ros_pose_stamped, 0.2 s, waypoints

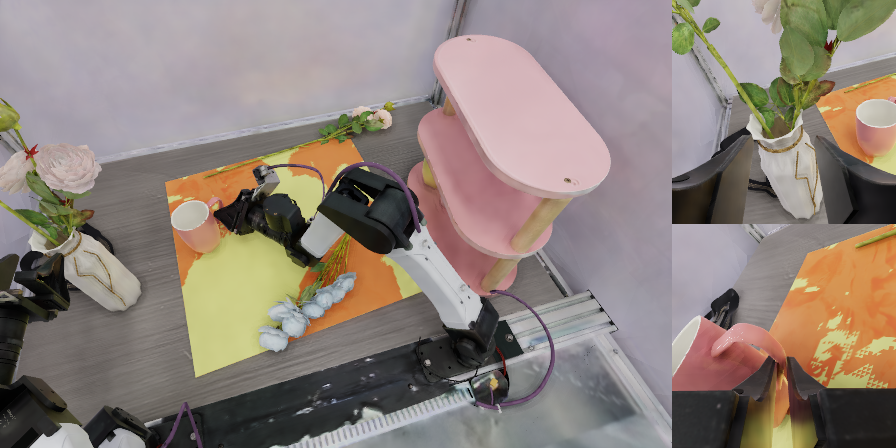R 435 115 59, 76 65 -2, 48 -58 -66, 8. L 238 343 285, 99 -14 10, -11 -97 -20, 49. Camera -124 -3 736, 55 -15 -82, -28 -96 0
right_pose: {position: {x: 0.4350, y: 0.1151, z: 0.0590}, orientation: {x: -0.713, y: 0.007, z: -0.530, w: 0.458}}
right_gripper: {position: 0.0084}
left_pose: {position: {x: 0.2378, y: 0.3425, z: 0.2847}, orientation: {x: -0.660, y: 0.112, z: -0.743, w: 0.023}}
left_gripper: {position: 0.0490}

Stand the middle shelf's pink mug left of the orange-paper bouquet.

right_pose: {position: {x: 0.4359, y: 0.1131, z: 0.0574}, orientation: {x: -0.718, y: 0.009, z: -0.529, w: 0.452}}
right_gripper: {position: 0.0263}
left_pose: {position: {x: 0.2379, y: 0.3426, z: 0.2845}, orientation: {x: -0.661, y: 0.111, z: -0.742, w: 0.022}}
left_gripper: {position: 0.0500}
